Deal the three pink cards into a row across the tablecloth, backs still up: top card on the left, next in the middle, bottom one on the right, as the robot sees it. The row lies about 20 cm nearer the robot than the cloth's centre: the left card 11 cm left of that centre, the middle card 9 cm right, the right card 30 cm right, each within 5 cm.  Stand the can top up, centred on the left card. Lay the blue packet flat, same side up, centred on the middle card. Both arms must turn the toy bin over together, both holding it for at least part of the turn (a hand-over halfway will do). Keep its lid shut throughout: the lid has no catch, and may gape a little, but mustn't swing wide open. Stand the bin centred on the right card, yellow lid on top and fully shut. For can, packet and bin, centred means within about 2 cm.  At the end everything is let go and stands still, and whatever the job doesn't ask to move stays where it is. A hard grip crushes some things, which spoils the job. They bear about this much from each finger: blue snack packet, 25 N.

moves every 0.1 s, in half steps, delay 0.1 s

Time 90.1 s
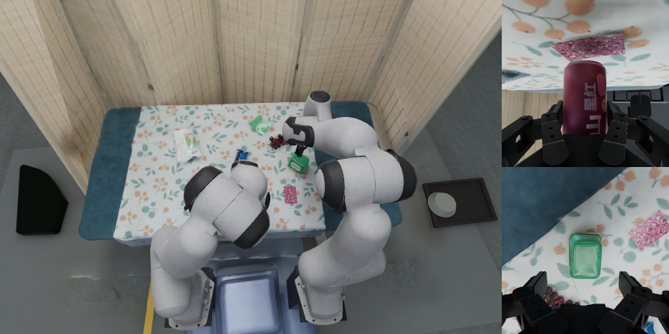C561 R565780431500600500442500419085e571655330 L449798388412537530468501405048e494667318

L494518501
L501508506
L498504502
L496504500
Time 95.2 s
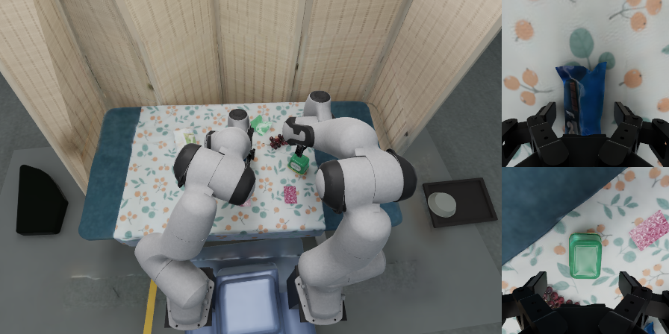C561 R565780431500600500442500419085e571655330 L495812436500600500597500476070e484676345

L502516502
L502512502
L500504502
hold
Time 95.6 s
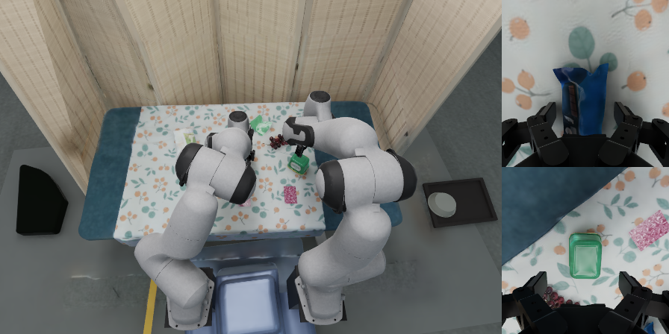C561 R565780431500600500442500419085e571655330 L495815436500600500597500476070e484678346

hold
hold
hold
hold
L500500498500500502472
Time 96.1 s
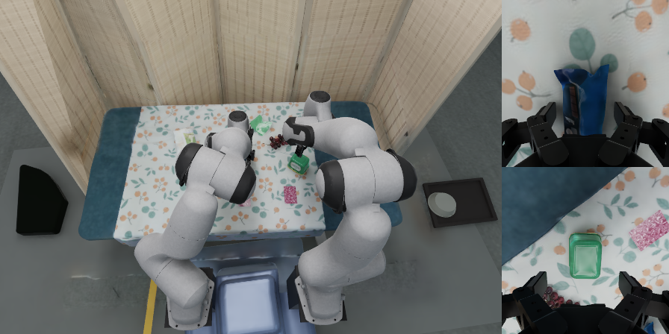C561 R565780431500600500442500419085e571655330 L495814436500600500597500476070e484678346

L500500498500500502472
L500500500500500500475
L498500500500500500484
L498500500500500500492
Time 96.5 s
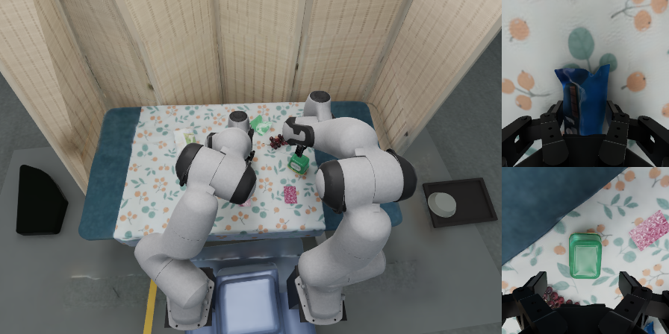C561 R565780431500600500442500419085e571655330 L495815436500600500597500476046e485678346

hold
L500488498
L500476500
L500454500
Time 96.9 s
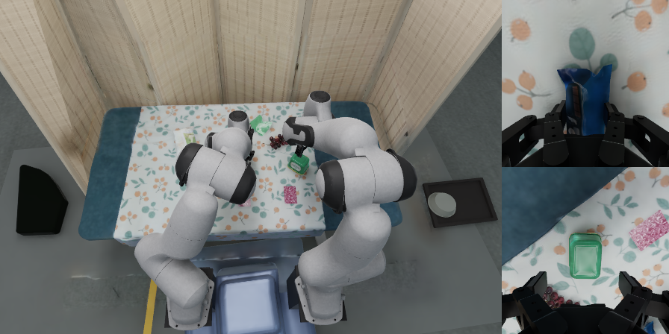C561 R565780431500600500442500419085e571655330 L495814436500600500597500475042e484677346

L498442498
L498464496
L498490496
L498508500
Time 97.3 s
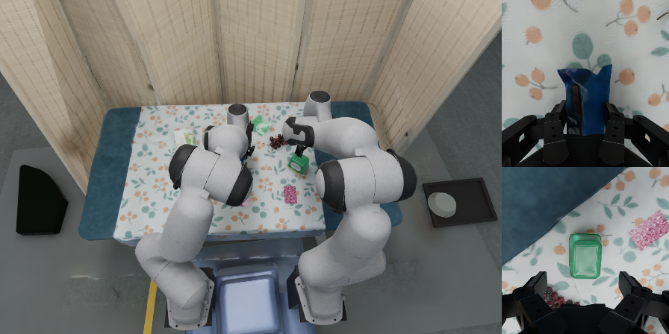C561 R565780431500600500442500419085e571655330 L495805436500600500597500475042e482673342

L502502502
L502496502
hold
hold
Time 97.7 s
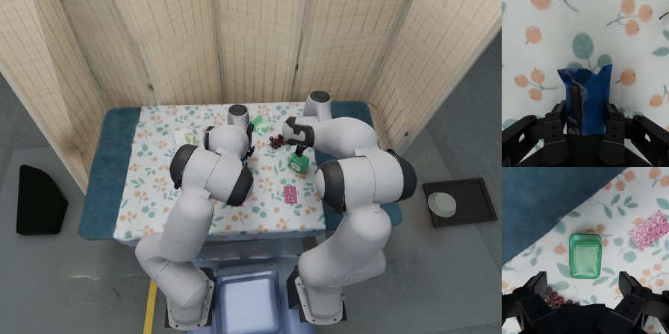C561 R565780431500600500442500419085e571655330 L495806436500600500597500476042e482673342

hold
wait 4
R491510505493500491500 L505500470500494500500
R481520510486500482500 L508502441500488500500
R470532519481500474500 L512502399502484500500
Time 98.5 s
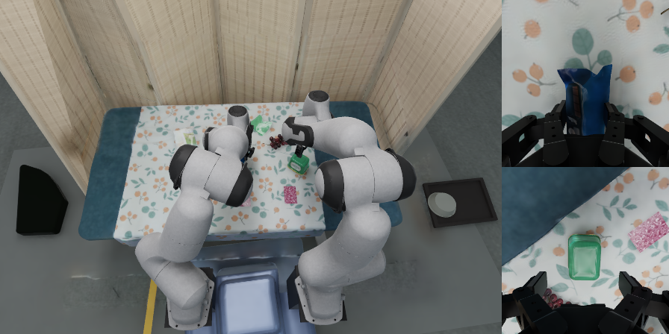C561 R564781431504600497442500418085e570656332 L495806433500600499598500479042e482672341

R468536523479502470500 L512502383502482502500
R480528520481502472500 L511500374502480502500
R482520518486500478500 L510500378502480500500
R491512511491500487500 L509502386502480500500
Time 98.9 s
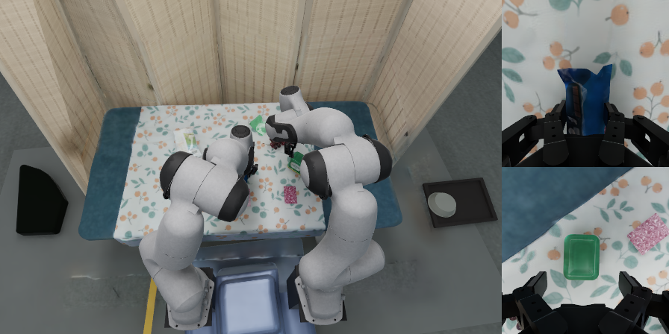C561 R558788434522596483442499419085e564663344 L499806409500600499600500492042e479663329

R495508506493500489500 L507506388502480502500
R498504504497500494500 L507520430502488502500
R500502504 L503534466
L496532502
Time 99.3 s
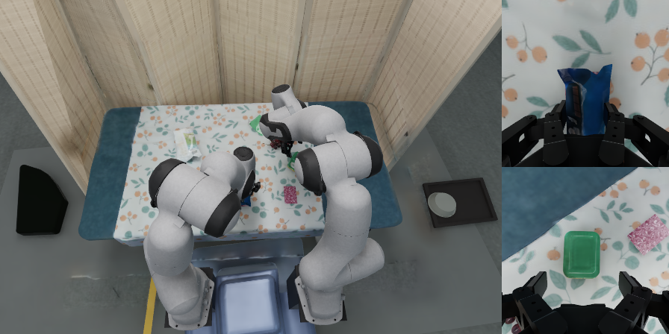C561 R556789435527594480442499419085e561666348 L500809389500600500600500503042e476658321

L500522504
L504508504
L502508504
L500508504
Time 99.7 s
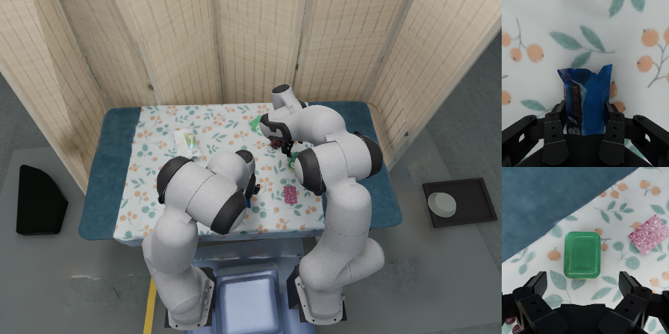C561 R557789435528594480442499419085e561666348 L500813389500600500600500503042e479660323

L502504504
hold
hold
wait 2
R509528495 L500502502500498500540
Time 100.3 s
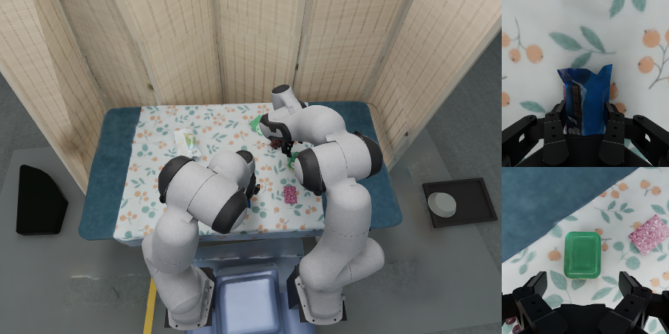C561 R557789435528594480442500419085e561666349 L500813389500600500600500503042e480661324

R517556490500502500500 L500500502500498500540
R517558490 L500500500500500500540
R517554492 L500500500500500500532
R515550489502502500500 L498500500500500500524
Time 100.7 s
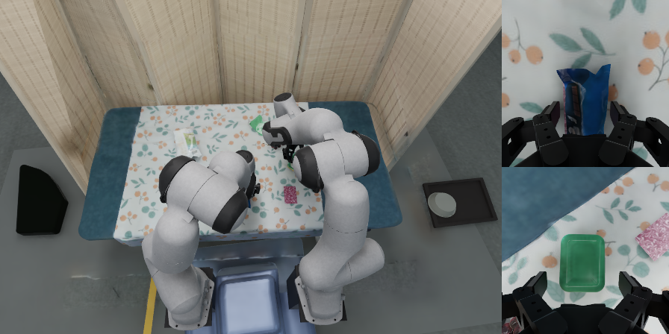C561 R560799433528594479441500419085e561669351 L500813390500600500600500504066e480661324

R515550489 L498500500500500500515
R508528497 L498476500500500500507
R500498504 L500452500
R498490502 L502426496498506496500
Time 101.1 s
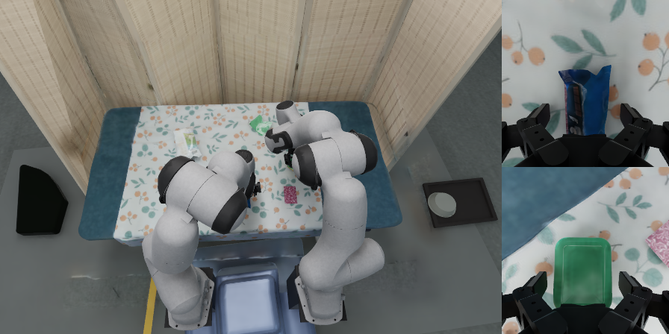C561 R562806432528594480441500420085e561671354 L500811390500600500600500503085e478660323

L501424494499512492500
L496442496499510492500
L496452496499516488500
L500458498498522484500
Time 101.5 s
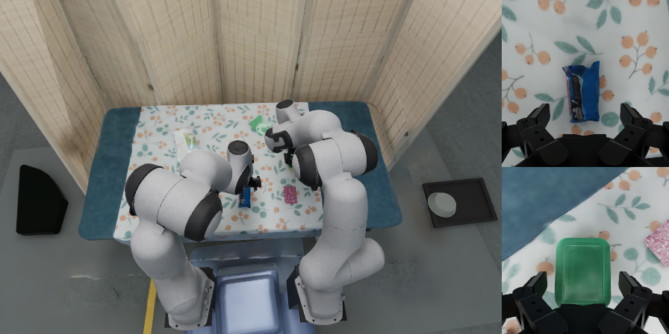C561 R562806432528594480441500420085e561670353 L500797390505600500600495496085e465653316

L500470498499514488500
L500474496499514488500
L504478496499518490500
L502472498497516486500
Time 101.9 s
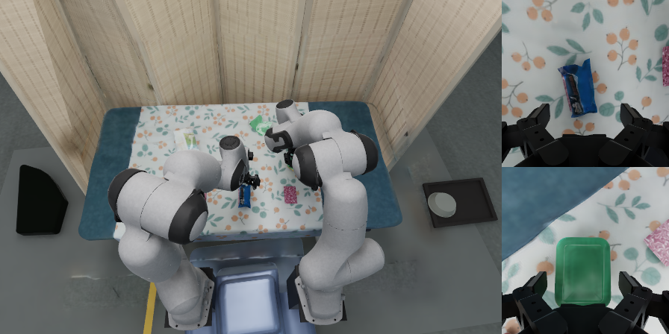C561 R562806432528594480441500420085e561670353 L501791390514599498598486483085e458651313

L498484500499508492500
L500488498499506494500
L504490496501510494500
L502482498499510492500
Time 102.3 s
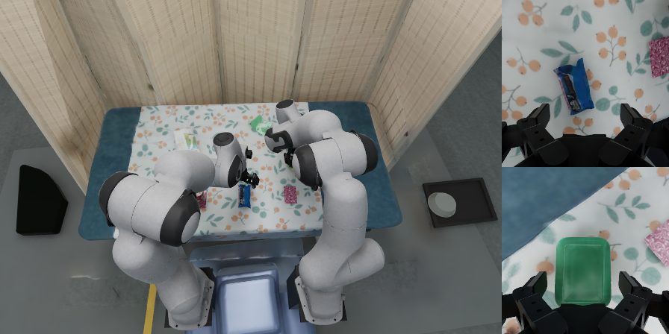C561 R562806432528594480441500420085e561670353 L501788390519598497595481476085e454651311

L500482500499510492500
L500484498499510492500
L502486498499506492500
L500492498
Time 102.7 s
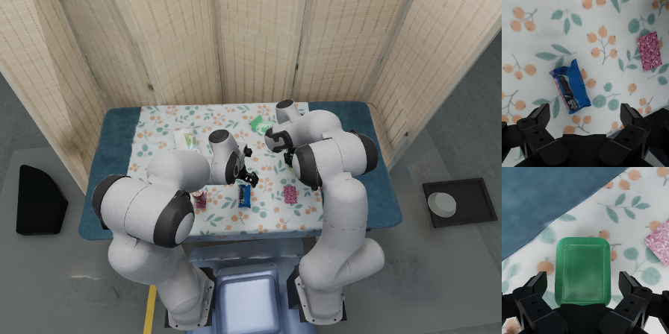C561 R562806432528594480441500420085e561670353 L501785390524597495592476469085e451650310

L500498498
hold
hold
hold
hold
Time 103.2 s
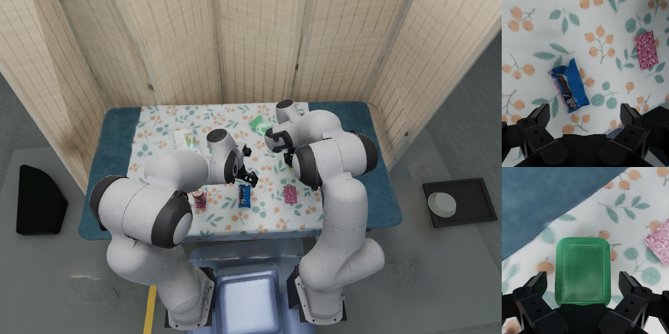C561 R562806432528594480441500420085e561670353 L501784390525597494592474469085e450650309

R500498500500500500460 L506496503502506496500
R500498500500500500460 L511492507505510492500
R500500500500500500460 L517488514505514486500
R500500500500500500469 L517486516508518483500
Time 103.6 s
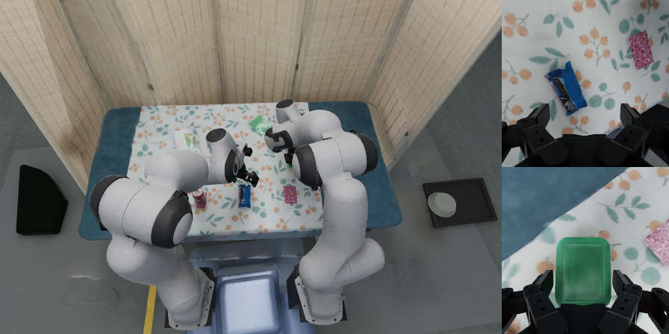C561 R562805432528594480441500420066e561670353 L502783390528596495589472464085e450650310

R500500500500500500479 L516486518508520481500
R500500498500500500480 L518486516508520483500
R502496498503494506480 L520486516506520482500
R504492496507488513490 L520486518506518482500
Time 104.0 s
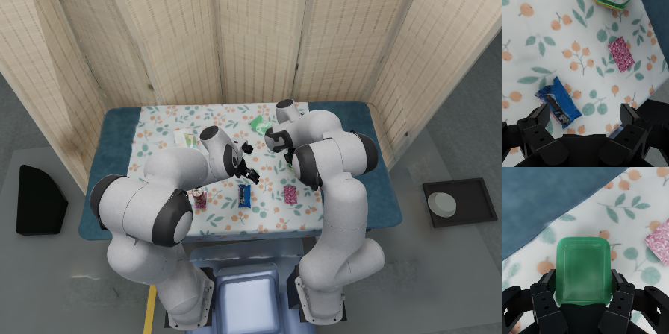C561 R562805432527594480441500419061e561670353 L506780393540592495578464449085e450650310

R511486493514482522490 L516488518508518483500
R515482489517478526490 L518488516508520483500
R517484490517478530490 L520488516508520483500
R517486490515480532490 L520486520508518483500
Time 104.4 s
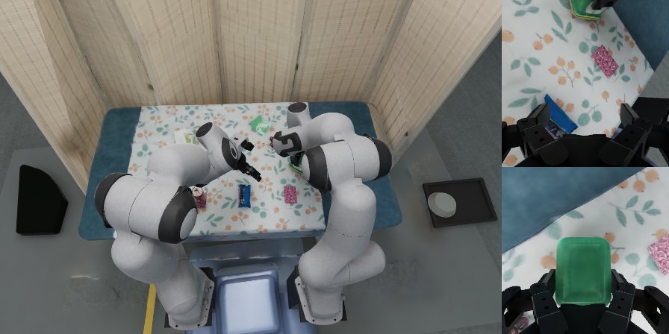C561 R564803431514599492453500412061e567665347 L510777396550586494565458437085e453651312

R517488496515482534490 L520488520508518483500
R517488494516486536490 L520488518508518481500
R519488492514490538490 L520490522510518481500
R519490492514492538490 L520490522512518483500
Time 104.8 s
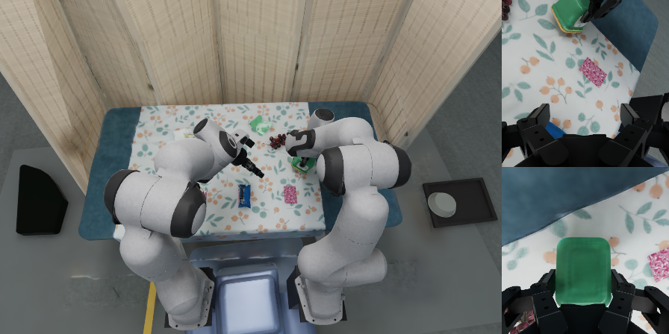C561 R568800430491600503463499407061e575661342 L515775400560580492550455426085e457652315

R521492494514496538490 L524492521510518483500
R521494492516498540490 L524492523510516481500
R523496490516498540490 L526494525512516481500
R525496492516500540490 L526494525512516481500
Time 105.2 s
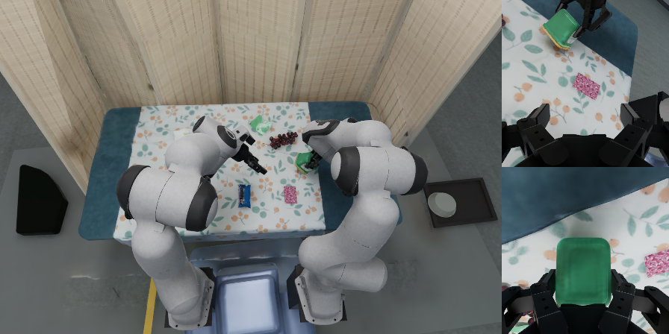C561 R573799428464592512466499406061e583660340 L520773404569572489534456417085e463654319

R525502494514500538490 L530494525512514483500
R523504494514500538490 L527494527514514481500
R523506494514500538490 L527496527514514481500
R525508492514500538490 L529496527512514481500
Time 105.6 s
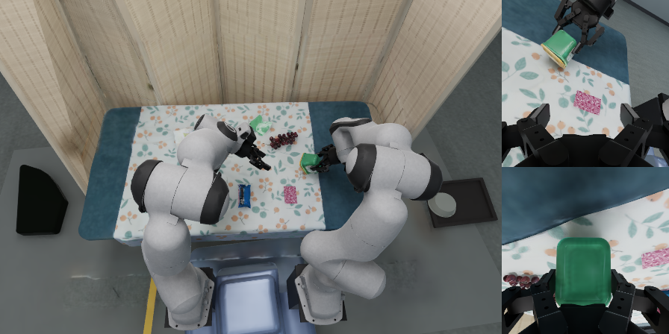C561 R578800426440577521466499406061e593662340 L526771409576563488518461410085e469657324

R525510494514498538490 L529498531514512481500
R527512495514498538490 L533498529514512481500
R525512494514500538490 L531500527514512481500
R525514494514500538490 L531500529516512482500
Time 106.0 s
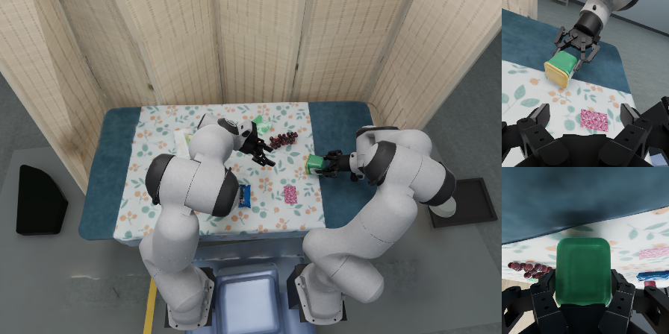C561 R583801424421556527467499406061e606669343 L532771415583554486505469405085e474661330

R520504496515500536490 L531498531516512482500
R518494498515500536490 L531498529514512481500
R492464499509496529490 L529500529514510481500
R470444501508492523490 L527502527514510483500
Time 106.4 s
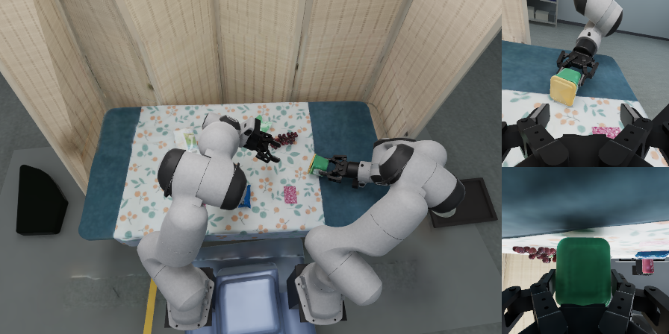C561 R587801423410530532466500406061e619679345 L539770420589544484493480402085e478667337

R463446504505492515490 L520500518509506489500
R465450505501494510490 L518498518507506491500
R468450501501494510490 L516498518509506489500
R460442502503492510490 L518500518507508487500
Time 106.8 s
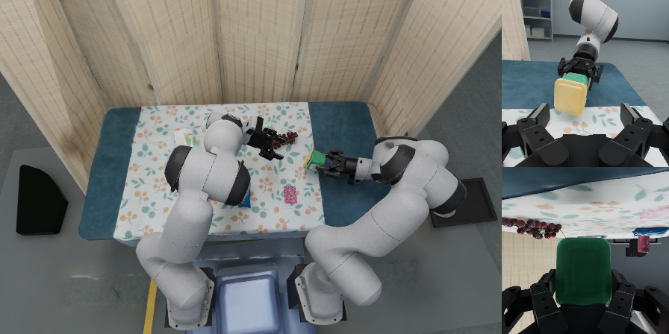C561 R580790423406518528471500404061e619678344 L544770424591537483486489402085e481671341

R470456503501494506490 L513502515505506492500
R476468500499496506490 L511500513505504494500
R478472500501496508490 L509496511507504495500
R478468502501496506490 L509498509505504492500
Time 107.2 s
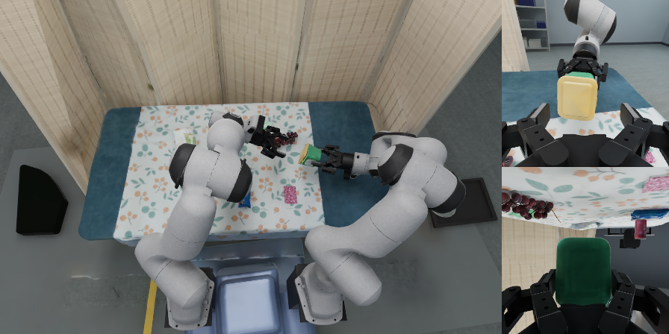C561 R574782424404512525475500403061e616675343 L547770427593532481482494402085e482675345

R482476502500498504490 L507502509503502494500
R488480499 L505500507502502496500
R488484499500498502490 L504500504
R490486499500498502490 L504498504502502498500
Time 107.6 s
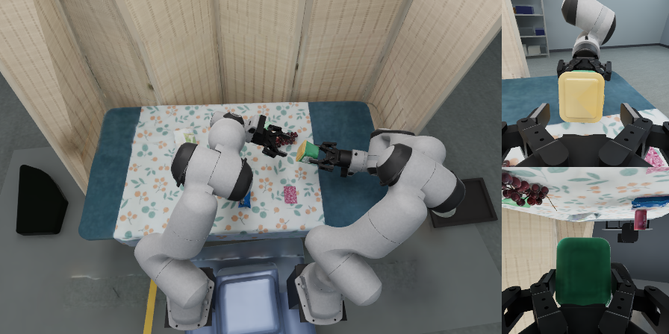C561 R570777424403509523477500403061e614674342 L548770428593529480480498402085e482677347

R490486501500498502490 L502500504
R492488499500498502490 L504500504502502496500
R490488499 L503500506
R492490499500498502490 L502502504
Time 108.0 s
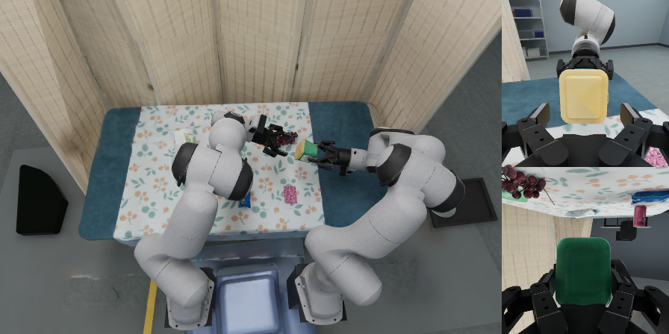C561 R569774425403507522478500402061e614673342 L549770429594528480479500402085e482678348

R496496500
hold
hold
hold
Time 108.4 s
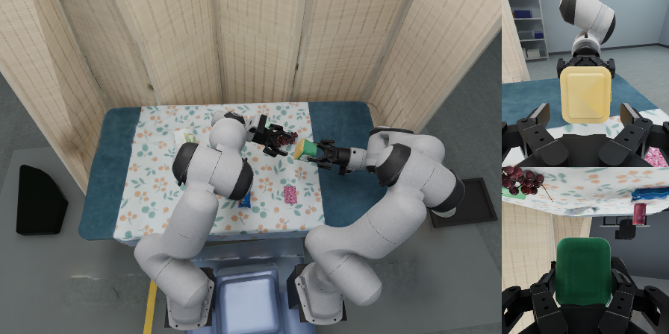C561 R568773425403507522478500402061e613673342 L549770429594528479479500402085e483679348

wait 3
L527506495
L547512489
L556518487
L531512495
L516506502
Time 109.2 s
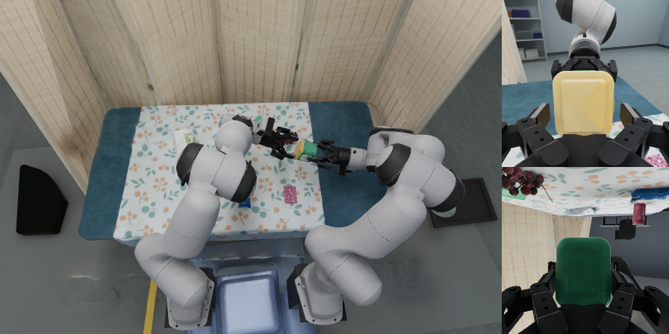C561 R568774425403507521479500402061e613673342 L558773427594528479478499402085e485679348

L518506502
L527510495
L524510496
L516506500
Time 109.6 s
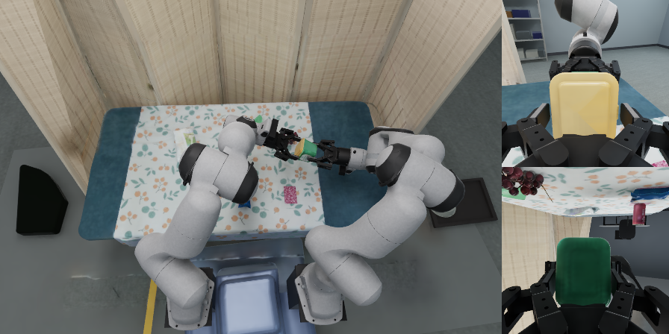C561 R568774425403507521479500402061e613673342 L562774426594528479478499402085e486680348

L512504501
L514508497
L516508498
L514506499
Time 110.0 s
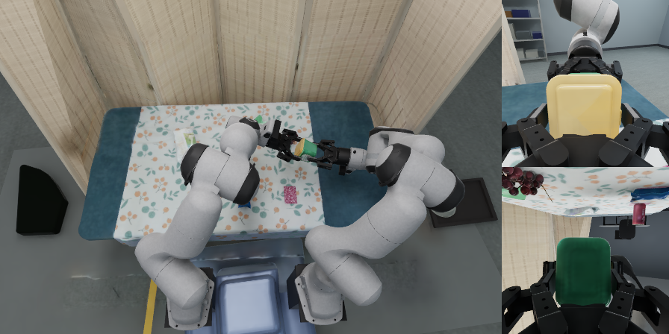C561 R568774425403507521479500402061e613673342 L564774425594528479478499402085e487681347

L508504501
hold
hold
hold
L500502502500500500465
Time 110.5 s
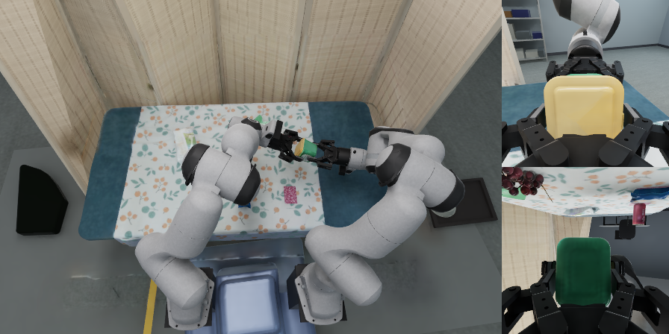C561 R568774425403507521479500402061e613673342 L566775425594528479478499402085e488681347

L500500502500500500465
L500500502500500500468
L500500502500500500475
L498500504502500500478
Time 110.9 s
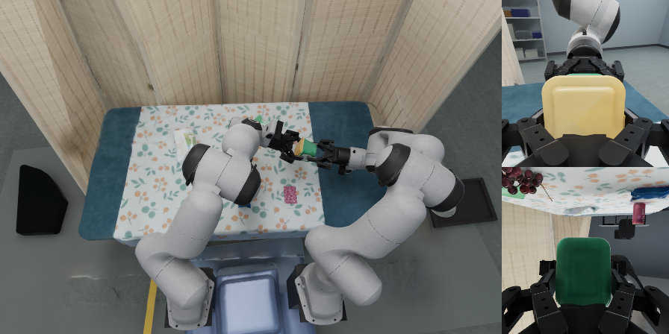C561 R568773425402506521479500402060e613673342 L566775425594528479478499402071e488681347

L498500502500500500479
L496500502500500500480
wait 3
R502500498500500500525 L496498502
R502500498500500500525 L498498502
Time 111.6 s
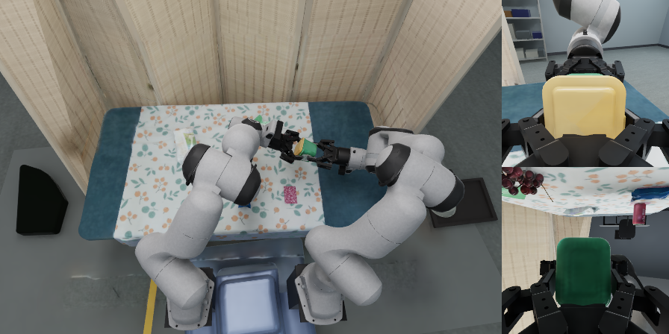C561 R568773425402506521479500402061e613673342 L566775425594528479478499402071e488682347

R533498491500500500524 L496498502
R560494486500500500515
R588490481500500500506 L505500494
R595490479 L502500498
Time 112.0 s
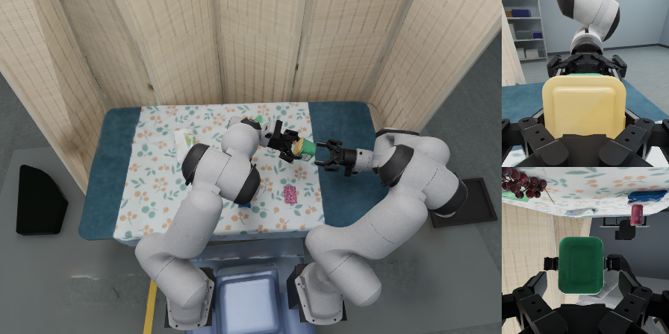C561 R577773422403507522478500402085e615673340 L566775426594528479478499402071e488681347

R578494484 L495510485505500515490
R563494490 L489518471507500531490
R539496496 L485524450511500551490
R524496496 L482528442514500562490
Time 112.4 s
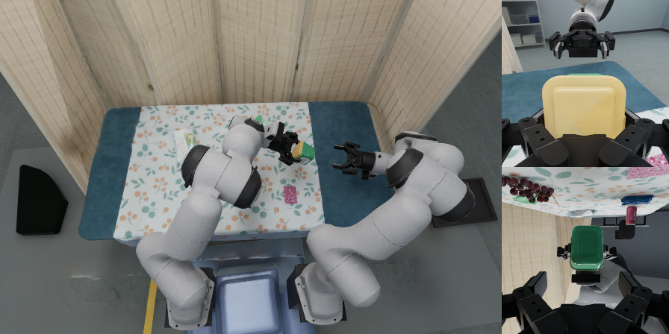C561 R593772419403507522478500402085e620675338 L564778422588542480478500402071e488677342

R508498499 L476536437515500566490
L476536437514500564490
R498498504 L474536441514500564490
R498498504 L474534443514500564490
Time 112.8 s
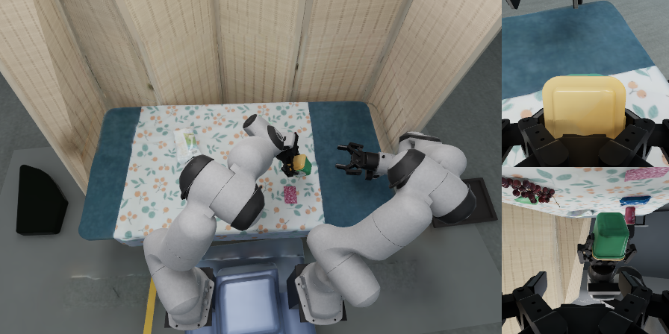C561 R595772418403507522478499402085e621675338 L559785409560579486478500403071e491668327

R498498504 L474534443514500564490
L472534443515498566490
L473546451514498560490
L476560455513500554490
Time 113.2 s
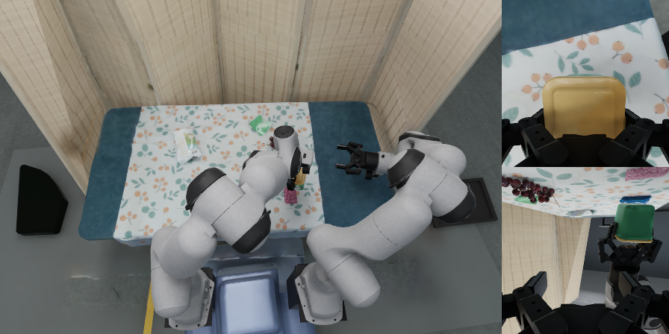C561 R595772419403507521479500402085e621676338 L554793397518598495478500403071e496667315

L484566480507500531490
L494556499503498510490
L501532510
L495522506
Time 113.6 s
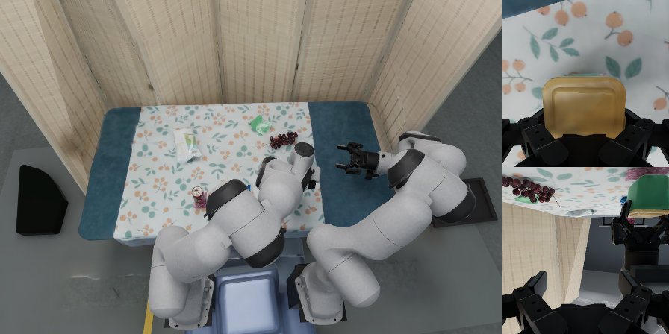C561 R595772419403507521479500402085e621676338 L552805393500600500478500402071e504672311

L506510499
L506508499
L502506504
L500502504
